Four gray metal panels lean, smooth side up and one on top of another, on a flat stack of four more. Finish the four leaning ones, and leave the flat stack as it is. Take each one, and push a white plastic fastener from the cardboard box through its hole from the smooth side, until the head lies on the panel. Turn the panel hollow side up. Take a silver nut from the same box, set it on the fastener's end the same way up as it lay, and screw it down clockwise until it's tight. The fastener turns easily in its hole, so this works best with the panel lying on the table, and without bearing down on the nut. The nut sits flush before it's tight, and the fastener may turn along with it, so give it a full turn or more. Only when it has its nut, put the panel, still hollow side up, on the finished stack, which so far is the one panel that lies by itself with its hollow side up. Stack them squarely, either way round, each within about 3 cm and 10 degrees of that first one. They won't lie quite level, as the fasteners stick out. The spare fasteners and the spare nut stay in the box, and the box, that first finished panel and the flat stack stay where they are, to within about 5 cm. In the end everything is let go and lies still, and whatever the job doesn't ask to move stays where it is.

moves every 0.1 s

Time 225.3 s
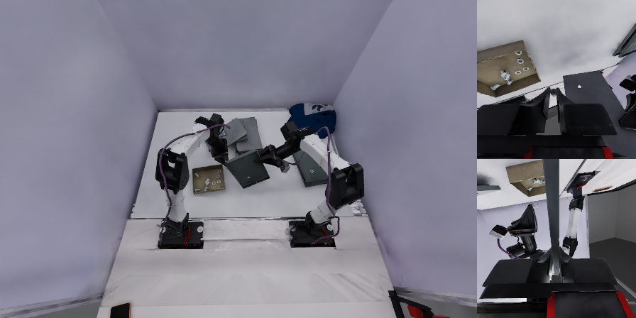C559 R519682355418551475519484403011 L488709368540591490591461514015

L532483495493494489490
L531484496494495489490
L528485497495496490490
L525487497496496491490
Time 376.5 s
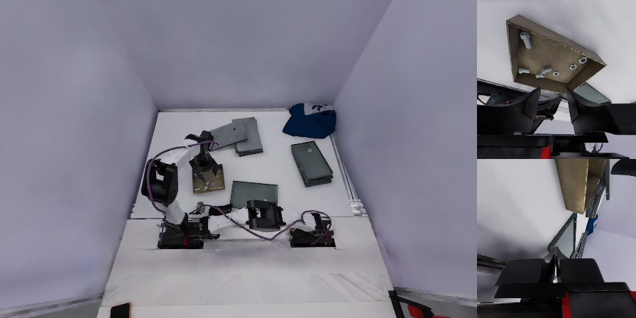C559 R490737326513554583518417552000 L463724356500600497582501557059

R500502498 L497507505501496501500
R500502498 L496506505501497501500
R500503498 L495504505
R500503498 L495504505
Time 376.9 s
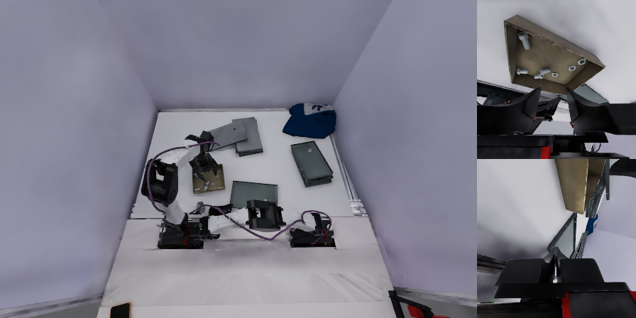C559 R490737326513554583518417552000 L463725357501600498581501558059

R500502498 L495504504
R500502498 L495504503
R500502498 L495503502
R500502498 L496503502
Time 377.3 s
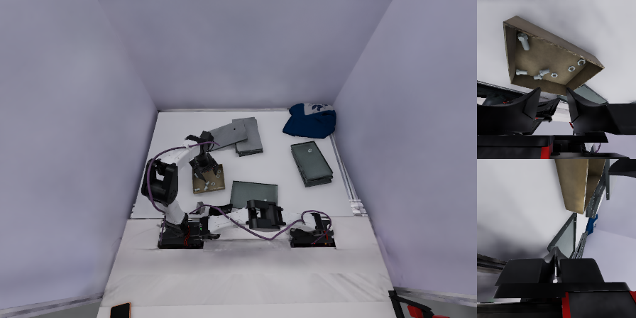C559 R490737326513554583518417552000 L463725357501600498581500559059

R500503498 L496502501
R500502498 L497502501
R500502498 L498502500
R500503498 L499502500
R500502498 L499502500
R500503498 L499502500
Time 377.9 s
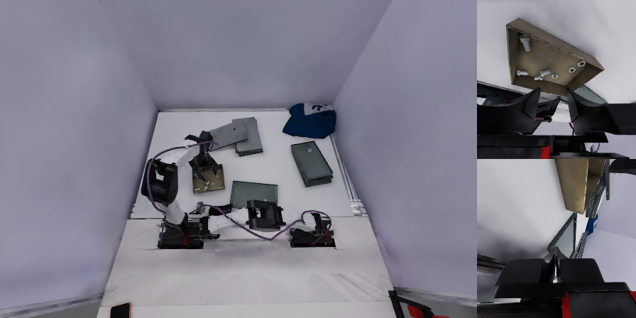C559 R490737326513554583518417552000 L462725358501600498580500559059

R500503498
R500502498
R500502498
R500502498
R500503498 L500493500
R500502498 L499487501
R500502498 L499487501500520500500
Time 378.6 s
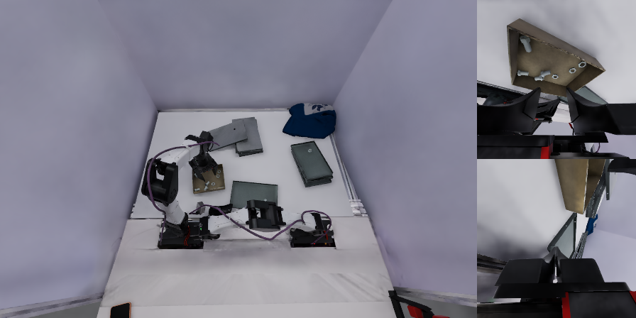C559 R490737326513554583518417552000 L462725358500600498581501559059

R500503498 L500487502500540500500
R500503498 L500490502500558500500
R500502498 L499493500500567500500
R500502498 L500494497500573500500
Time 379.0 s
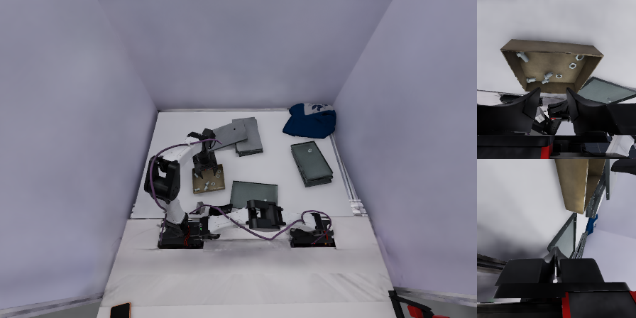C559 R490737326513554583518417552000 L461724359500600498598501519059

R500503498 L501493498500576500500
R500503498 L501492500500577499500
R500502498 L501492502500577499500
R500502498 L500493503500577499500
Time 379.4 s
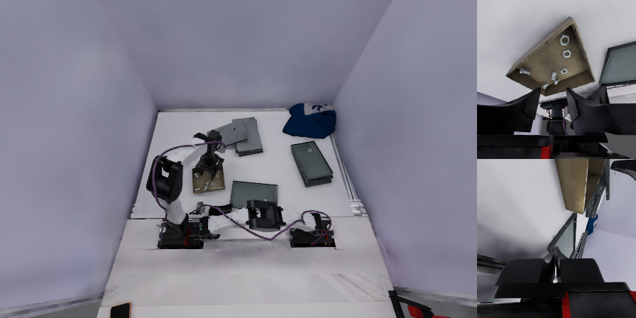C559 R490737326513554583518417552000 L461724358499600498588500453059

R500502498 L501493503500577499500
R500503498 L501493502500578499500
R500502498 L502493501500578499500
R500503498 L501496499500558499500
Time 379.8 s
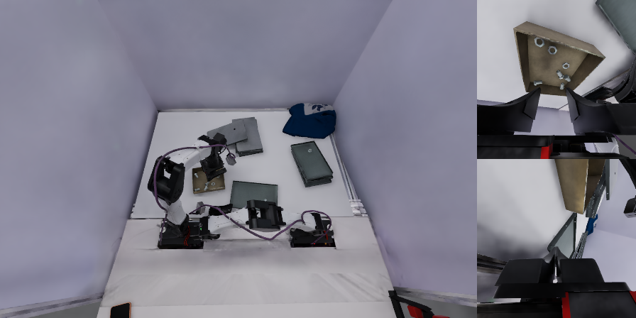C559 R490737326513554583518417552000 L461725358498600497539498408059

R500502498 L501497501501538498500
R500502498 L501498502502521498500
R500502498 L502501501501513498500
R500502498 L503501502502509497500
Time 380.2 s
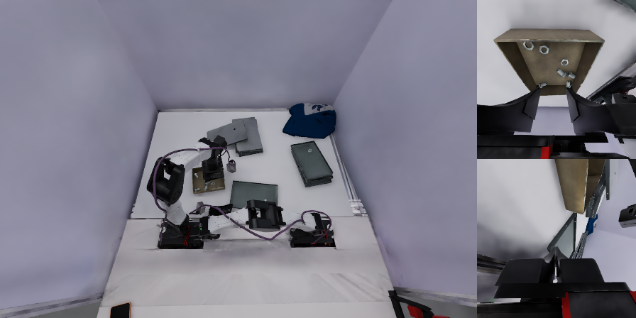C559 R490737326513554583518417552000 L459726358496600496519497402059

R500502498 L504498502502506497500
R500503498 L504497501502505497500
R500502498 L504495501502504497500
R500502498 L504495500501504497500
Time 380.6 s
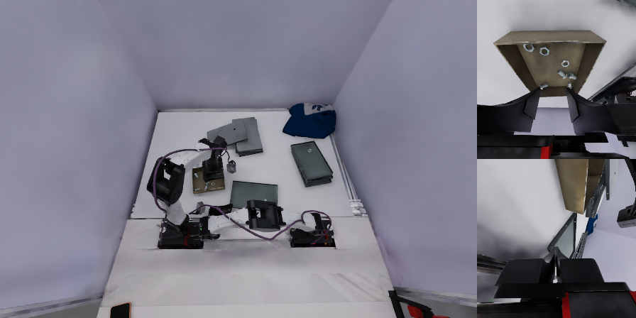C559 R490737326513554583518417552000 L459727358496600497517498401059

R500502498 L504495500501504497500
R500503498 L504495500501504497500
R500502498 L504495499501503498500
R500502498 L504495499501502498500
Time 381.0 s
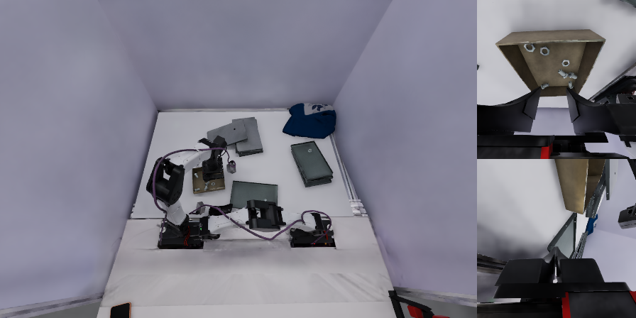C559 R490737326513554583518417552000 L460727359497600498515498401059

R500502498 L503497499
R500502498 L503499498
R500502498 L502500498
R500503498 L502500498
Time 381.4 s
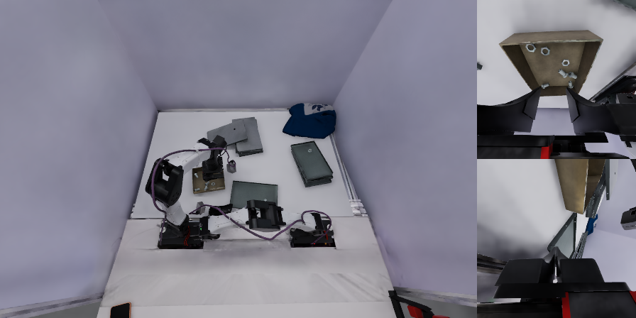C559 R490737326513554583518417552000 L460726359498600499514499401060

R500502498
R500502498
R500502498
R500503498
R500502498
R500498498
R500493498
R500488498
R500484498
R499481498
R499478498
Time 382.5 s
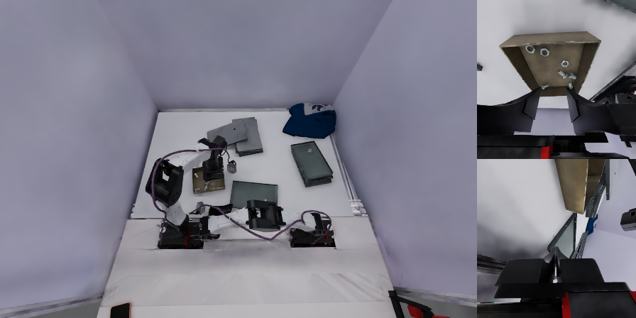C559 R490737326513555583518417552000 L460726359499600498513499401060

R499478498
R499478498
R499477498499497505500
R498477498500494508500
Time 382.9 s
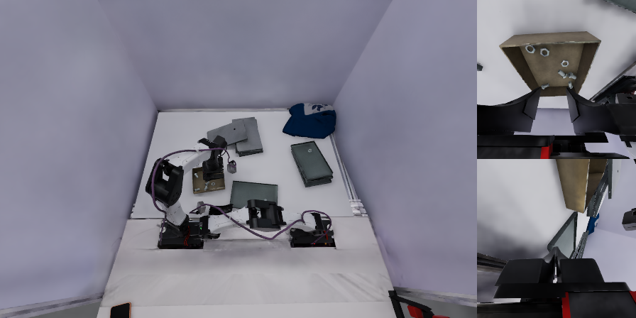C559 R491736325513556582519418554000 L460726359499600498513499401060

R498477498501490512500
R493480498502487515500
R488484498503485517500
R484486498504483518500
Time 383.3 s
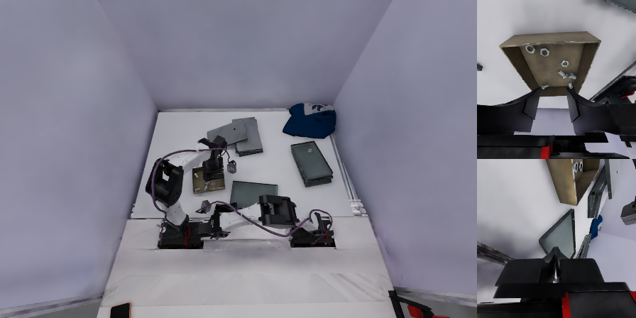C559 R495733326502559581523421557000 L461726359499600498513499401060

R481487496505482518500
R479485496506481519500
R478483496507482520500
R478481497507482521500
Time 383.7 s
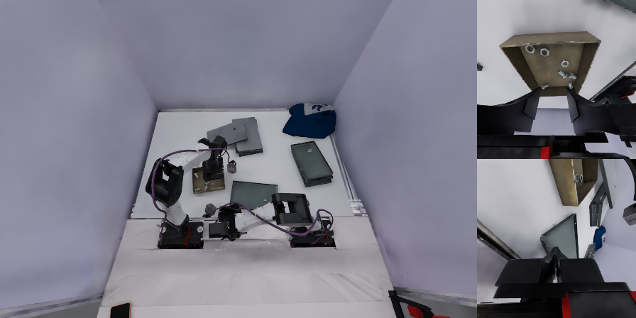C559 R496734325483559579524424561000 L461726359499600498513499401060

R477480497507485520500 L503498497500500500491
R477479496506487518500 L507495493500500500491
R477480496506491514500 L506495493500479500493
R481483496505494510500 L504495495500457500500
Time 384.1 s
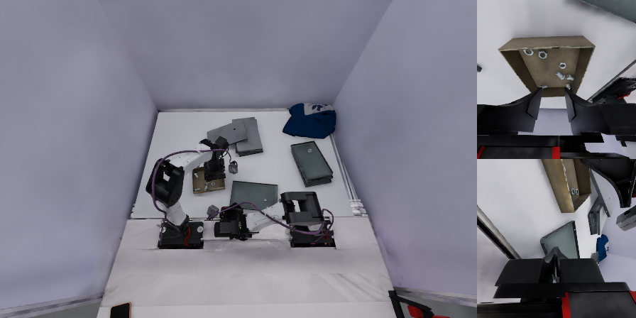C559 R494733325468554578527426562000 L462726357498600498519499402052

R485488496504496507500 L501495498501439500500
R489492496504497505500 L500496500501429500500
R492497496504497504500 L498500500499424500500
R493501496504498503500 L497503499498422500500
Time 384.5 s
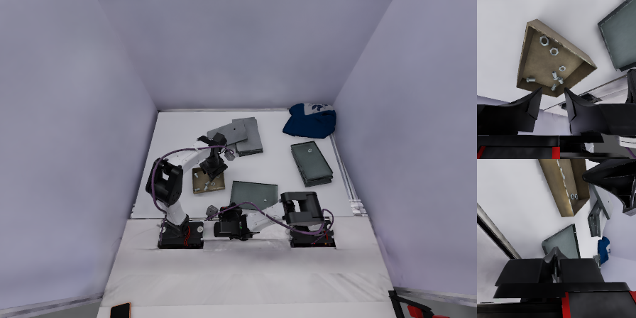C559 R492732325465553578528427562000 L463724357500600500572501431052

R493504496504498503500 L499503499497421500500
R493507496504498502500 L501502500498421500500
R495510496504498501500 L502502501498421500500
R496512496504498500500 L502502501498421500500
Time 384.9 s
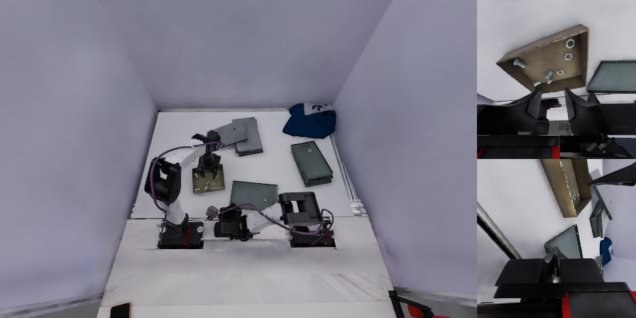C559 R492735325464552578530428562000 L463724357500600500600500496052

R496508496504498500500 L501502500498420500500
R495503496504498501500 L499502498498420500500
R495501496504498501500 L498501498499420500500
R496501496503498501500 L498499500500420500500
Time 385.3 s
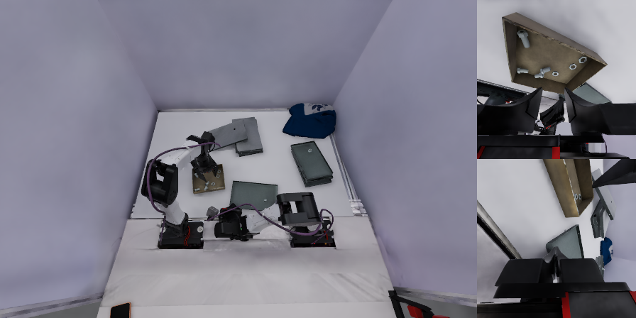C559 R492736325464552578529427562000 L464724356500600498577501564052

R496501496503499500500 L504498496500441500482
R496501496503499500500 L509498490499462501482
R496501496503499500500 L509503490499479501487
R497501496 L506509490499489501500
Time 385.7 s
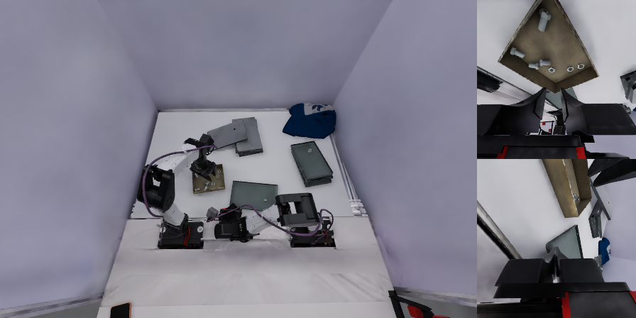C559 R492736325464549579529425559000 L466724354500600499547501588034

R497501497 L502515492499493501500
R497501497 L499518495500496501500
R497501497 L500518500
R497501497 L500517501
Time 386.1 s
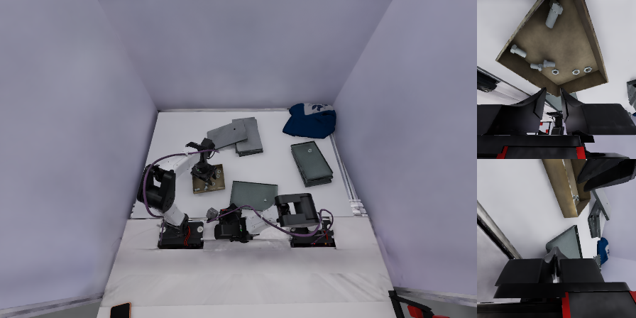C559 R492736325464548580529424559000 L466728352500600497544503590034

R497501497 L500515502
R497501497 L500512502
R497501497 L499512501
R497501497 L499514500
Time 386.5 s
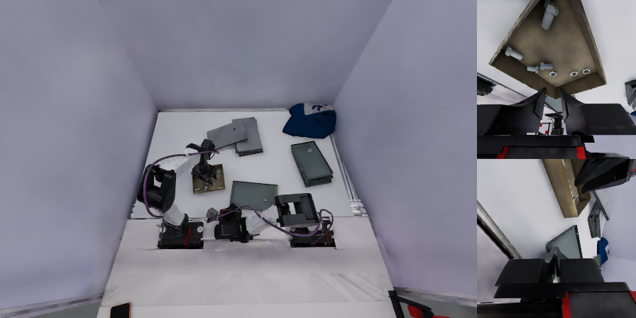C559 R492736325464548580529424559000 L467729353501600499544500590034

R497500498 L498517498
R498500498 L498517498
R497500498 L498515498
R498500498 L498512499
